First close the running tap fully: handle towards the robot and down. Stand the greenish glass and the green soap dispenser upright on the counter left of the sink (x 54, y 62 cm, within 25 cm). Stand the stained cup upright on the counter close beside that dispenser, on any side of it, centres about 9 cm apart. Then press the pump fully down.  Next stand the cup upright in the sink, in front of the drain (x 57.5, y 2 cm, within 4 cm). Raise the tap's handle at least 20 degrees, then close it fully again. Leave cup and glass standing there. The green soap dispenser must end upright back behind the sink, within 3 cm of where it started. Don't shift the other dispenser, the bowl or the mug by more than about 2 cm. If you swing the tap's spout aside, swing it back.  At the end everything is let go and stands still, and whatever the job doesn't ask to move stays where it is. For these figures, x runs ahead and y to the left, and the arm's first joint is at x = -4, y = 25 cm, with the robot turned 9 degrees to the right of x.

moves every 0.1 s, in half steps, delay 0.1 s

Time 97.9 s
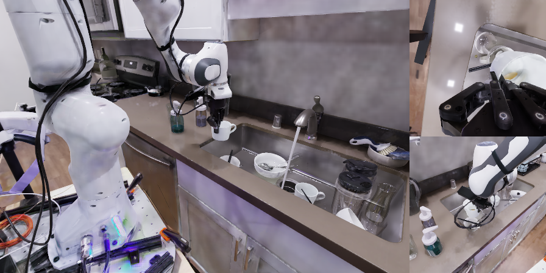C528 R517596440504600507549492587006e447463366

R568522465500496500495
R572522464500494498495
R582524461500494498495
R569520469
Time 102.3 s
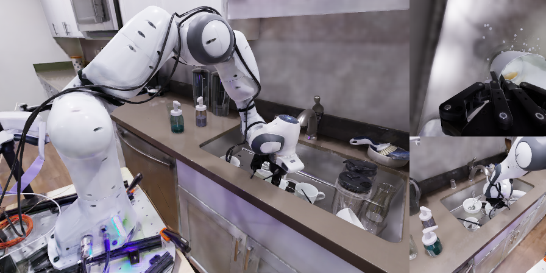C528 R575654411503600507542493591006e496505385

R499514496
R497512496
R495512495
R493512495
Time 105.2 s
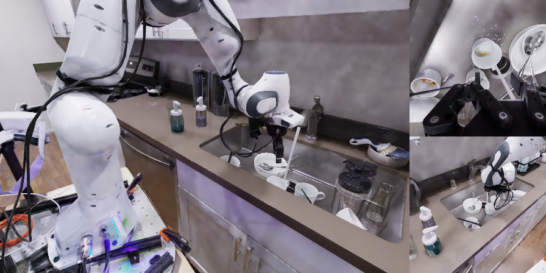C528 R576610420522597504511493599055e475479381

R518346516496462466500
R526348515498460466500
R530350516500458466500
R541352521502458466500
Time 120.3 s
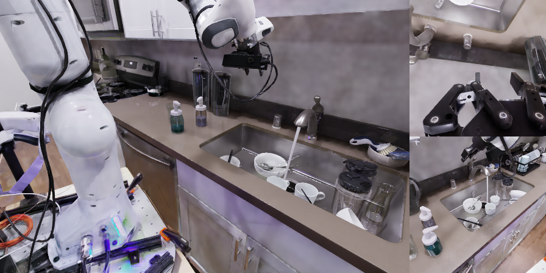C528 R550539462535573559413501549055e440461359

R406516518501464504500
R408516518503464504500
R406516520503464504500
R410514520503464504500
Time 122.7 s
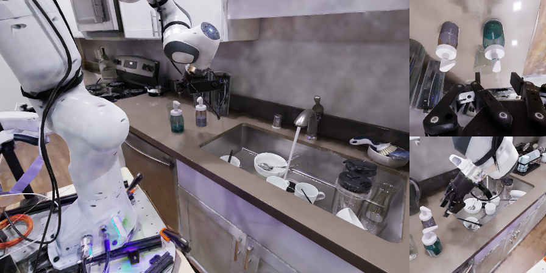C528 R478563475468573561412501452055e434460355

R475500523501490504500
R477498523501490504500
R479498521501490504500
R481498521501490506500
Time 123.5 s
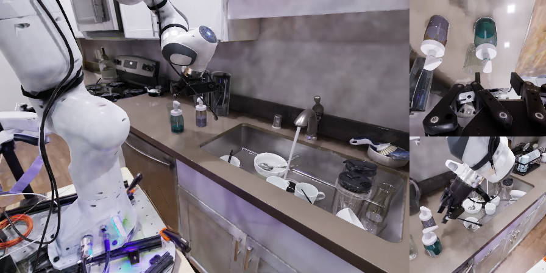C528 R472565476464573558416502446055e434460356

R499492520
R499492520
R499492520
R501492520
R502494516
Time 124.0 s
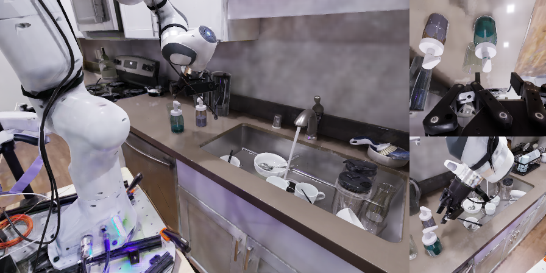C528 R472564478463572558417502445055e435460357

R504496512
R503498506
hold
hold
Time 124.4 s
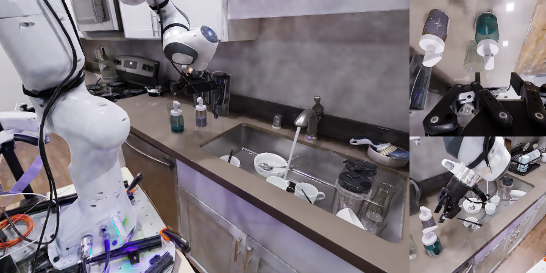C528 R472564479462572558417501445055e436460358

R499498496
R497498496
R497498496
R497498496
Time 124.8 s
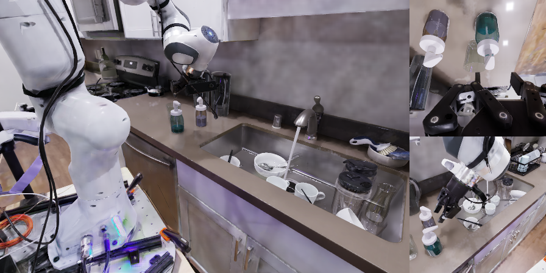C528 R472564479462572558417500445055e436460358

R499498496
R499498496
R499498496
R499498496
R499498496
R499498496
R499498496
R499500496
R499502496
R499502496
R499502494
R491520507500502500500
R483538520500506500500
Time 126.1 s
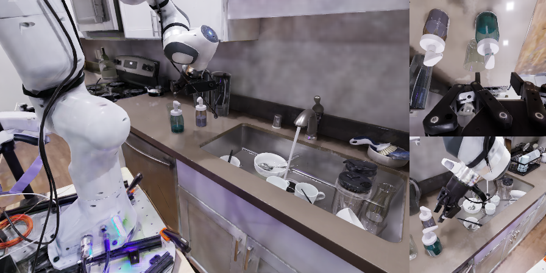C528 R472564479462572558417500445055e436460358

R475556538500506500500
R473572552500508498500
R476580560499506496500
R478582563
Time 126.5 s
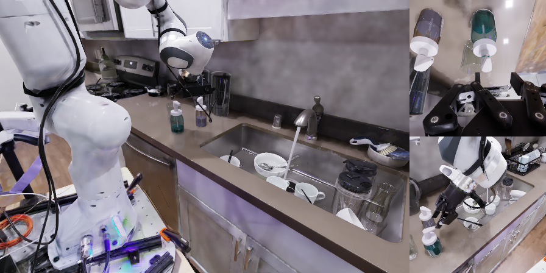C528 R466570483462571559415498448055e437461362

R484574563
R490564566
R496554561503500496500
R499548557503500496500
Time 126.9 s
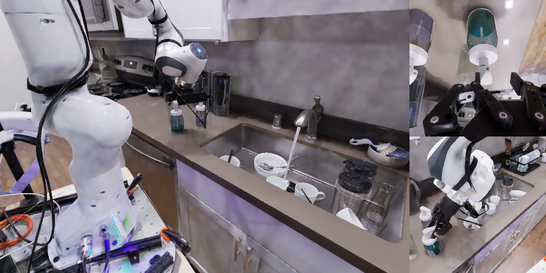C528 R462579488462572558415497448055e440462369

R504536546503500496500
R509526537503502494500
R510518529503502494460
R509514525503502494460
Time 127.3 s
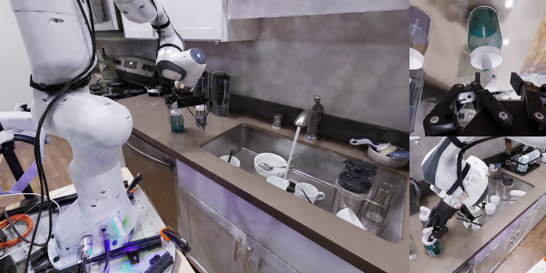C528 R462581490462572558415497447051e441463373

R507514523503502494460
R507514523503502494460
R505514520501500496469
R502514514502500498477
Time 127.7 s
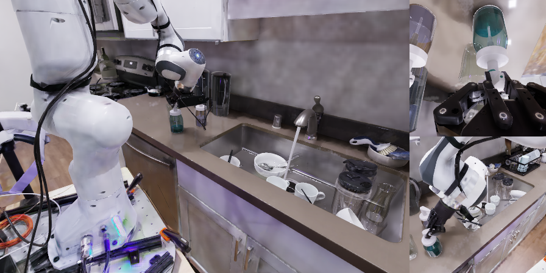C528 R462581493463572559415499448023e442464374

R503514508500500498477
R504512501500500498477
R504512497
R503512496
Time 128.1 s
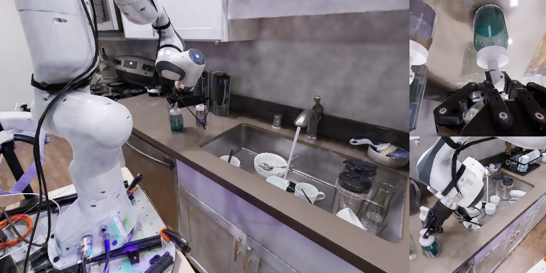C528 R462581494464571560414500448023e442464375

R503512494
R503512494
R509494489
R514476482
R521456475
R528436466
R524438469
R512442472
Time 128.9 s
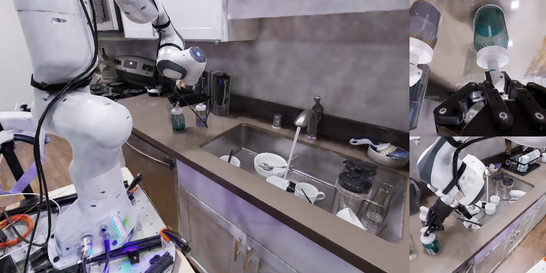C528 R466579493466572560415502448023e442464374

R499456474499500506490
R492466473497498506490
R492472473497498506490
R492472473497498506490
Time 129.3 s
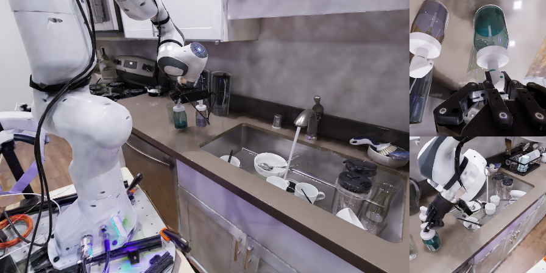C528 R467576493465572560415502448023e441463371

R495474474499500506490
R495478480
R496486486
R497494494
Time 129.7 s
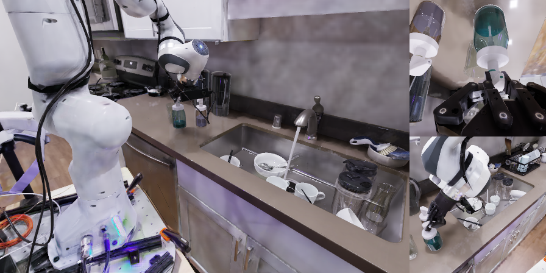C528 R466573490464572560414500448023e440462369

hold
R501504504
R501506506
R501504506
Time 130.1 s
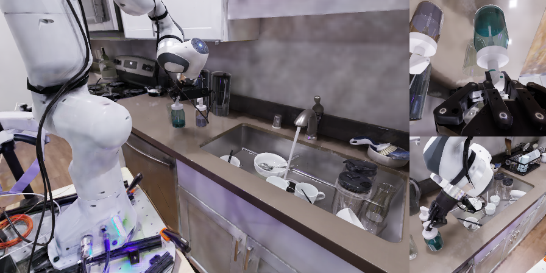C528 R466573489464572559414500448023e439462368

R501504506
R501504506
R501504506
R501504506
R501504506
R501502506
R503502508
R503500508
R503498508
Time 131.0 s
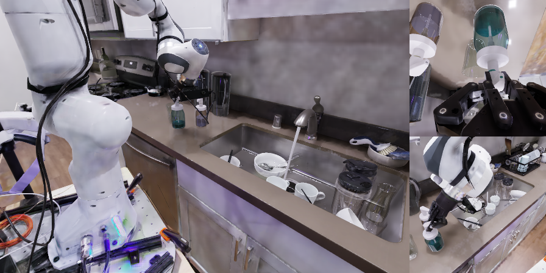C528 R466574489464572559414499448023e439462368

R501498506
hold
hold
hold
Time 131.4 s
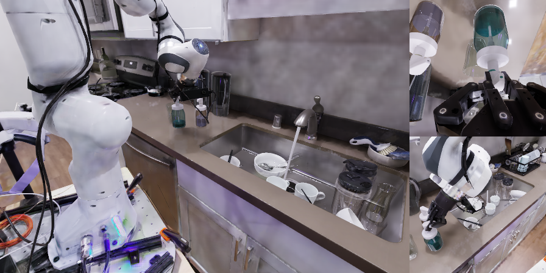C528 R466573490464572559414500448023e440462368

hold
R526496484
R550490469500502500490
R554490467
R567484457500504500490
R570478450502504502490
R575474444
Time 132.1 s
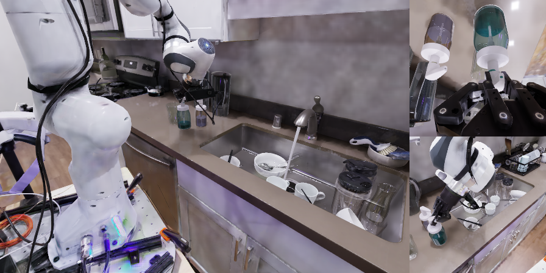C528 R476573486466573560413500451023e441462367

R560472450
R562472449502502502490
R564472449502504502490
R572472446502506502490
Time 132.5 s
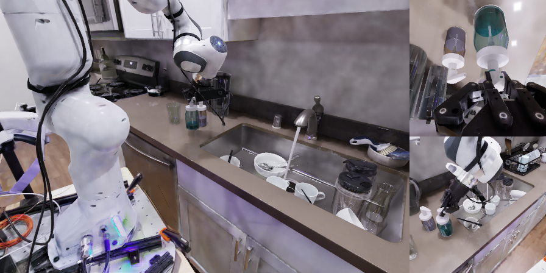C528 R487572480468573561412500453023e442462365

R558474454
R563476457502506502490
R570478463502510502490
R578478462502512502490
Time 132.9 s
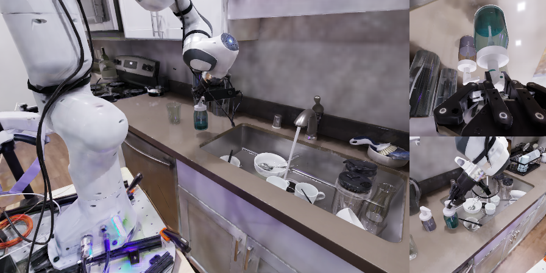C528 R499569474472572563409501459023e444462364

R564482467500510502490
R569486473501512504490
R576492480501516504490
R586494483499520504490
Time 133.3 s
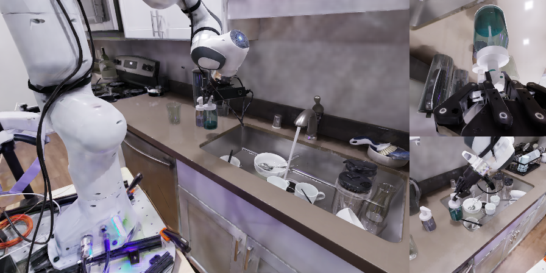C528 R510567471477572566406502466023e445462364

R575498486499518504490
R580500492499522504490
R586502495499524504490
R598502497500530502490
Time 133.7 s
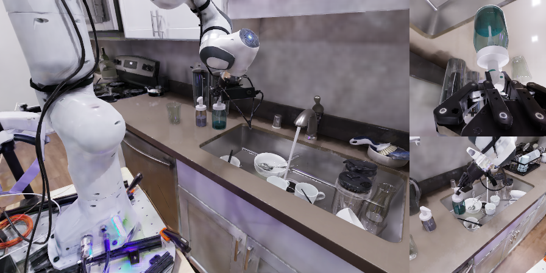C528 R520567469482572567404501473023e448463365

R585502499500526502490
R589502500500528502490
R593502502500530502490
R603502503502532502490
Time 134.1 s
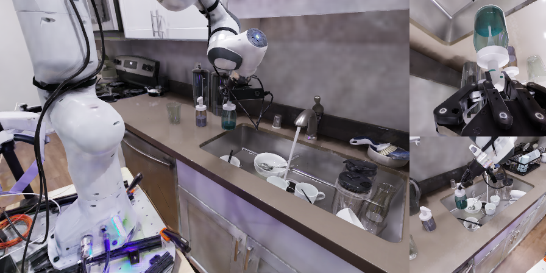C528 R532567469490573568401501485023e452464368

R587502501502528502490
R591502500502528502490
R597502499502530502490
R607500500502534502490
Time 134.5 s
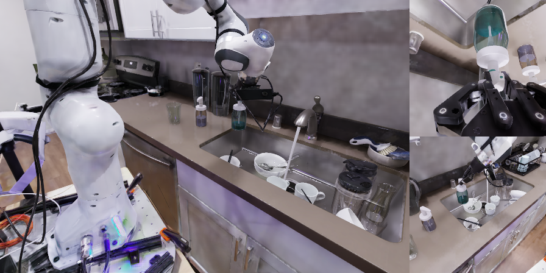C528 R544567469499572569400501498023e456466371

R589502500502528502490
R593504500502528502490
R597504499502530502490
R607502498502534502490
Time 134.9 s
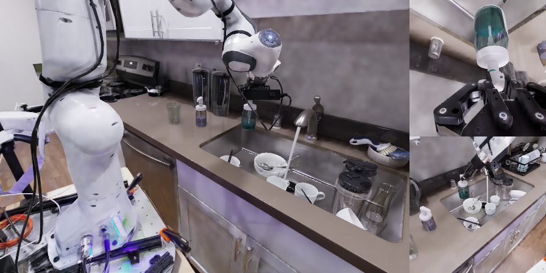C528 R556568469507572569401501510023e460469375

R591502498502528502490
R593502500502530502490
R599504501502532502490
R609504502502534500490
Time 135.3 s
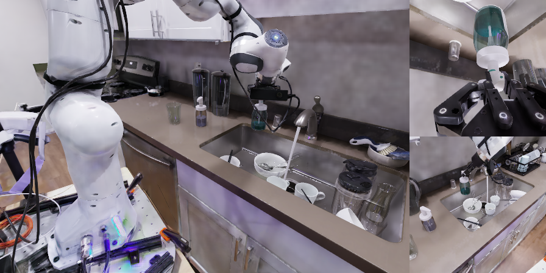C528 R569568469516572567403500523023e465472378

R591504500502528500490
R594508508502530500490
R599510513502532500490
R607512518502536500490
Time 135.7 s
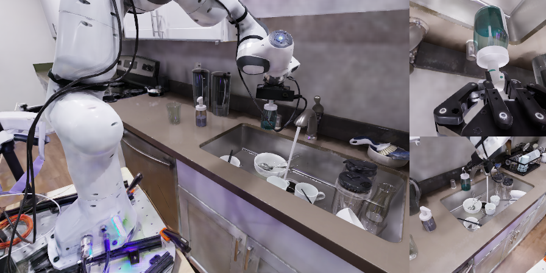C528 R581568470525572565407500536023e469476383

R591512516500530500490
R590518524498530500490
R591520532498532498490
R596520542498536498490
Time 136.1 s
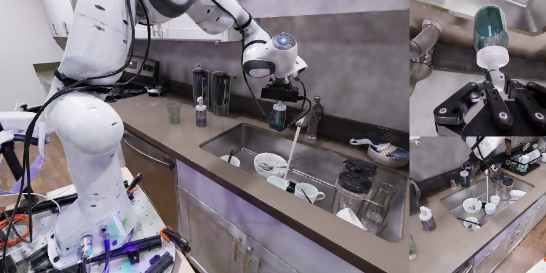C528 R593570473533572561413499549023e474483389

R581518536497530496490
R582522542497530496490
R588522543499532496490
R593522546499534496490
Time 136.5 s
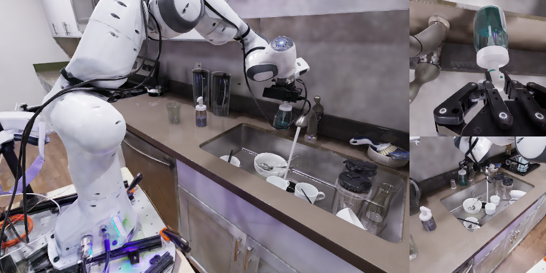C528 R602573480541573555421498561023e478492396

R577518536499528496490
R565524538499520494490
R555524537499514494490
R549524534499510496490
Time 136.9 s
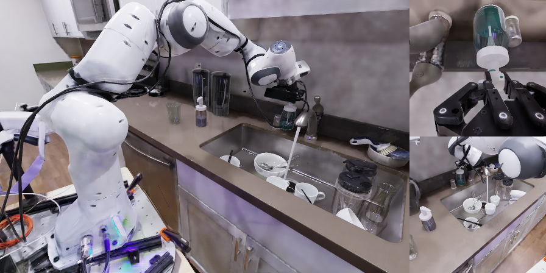C528 R610576486547573551428498569023e481502403

R544520527499508496490
R535520522497506496490
R528518514
R524518511
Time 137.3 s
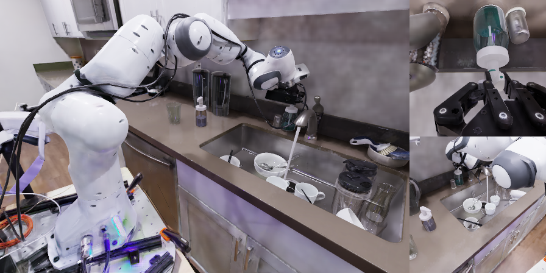C528 R614580490549572549429499571023e483510406

R519514506
R516514502
R514514500
R514516498
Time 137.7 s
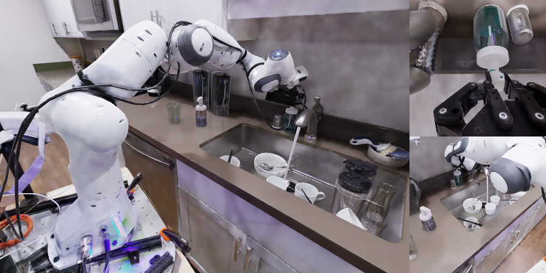C528 R615581492550571549430500571023e484513407

R513518494
R511518492
R511518491
R511518489
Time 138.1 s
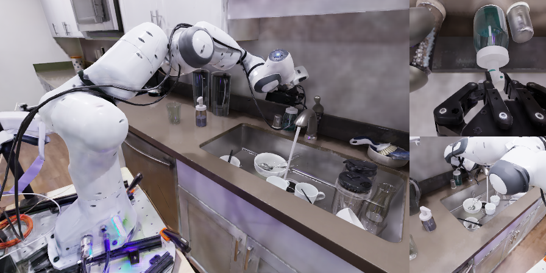C528 R615582493550571550429500571023e485514407

R511518489
R511518489
R509518489
R507518489
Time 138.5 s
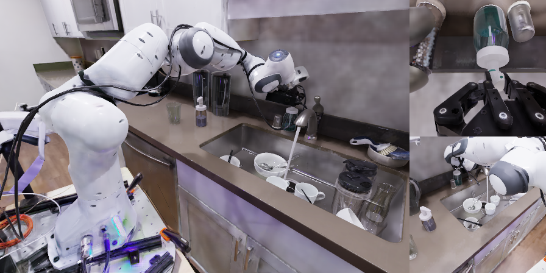C528 R616582493550571549430500572023e485515407

R503518490
R501516490
R499516492
R499516492
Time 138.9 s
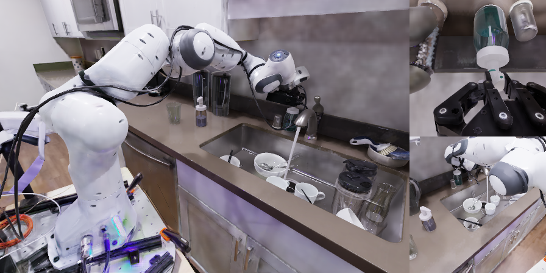C528 R616582493551571549431500572023e485516407

R499516492496498503532
R499516492496498503532
R499516492498498502532
R497508496500500500523
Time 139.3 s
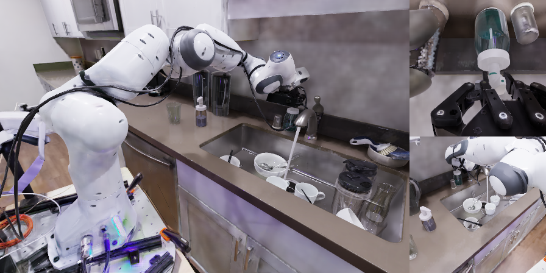C528 R617585491550572548430500572041e486516407

R496492503502498500514
R495484507502498500505
R495482507
R495486505
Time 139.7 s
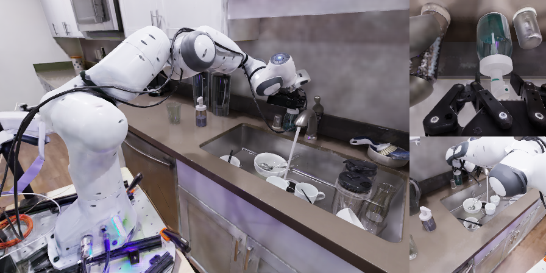C528 R617585492550572548430500572055e486517407

R494492501
R494496499
R494498499
R494500499
